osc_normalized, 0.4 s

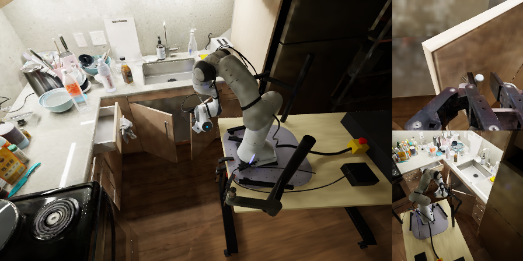R 496 264 -173, 85 10 -52, 12 -99 0, 26. Camera -673 349 881, 70 -4 -72, -5 -100 0

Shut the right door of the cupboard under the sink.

[0.003, 0.002, 0.001, 0.000, 0.000, 0.000, 0.40]
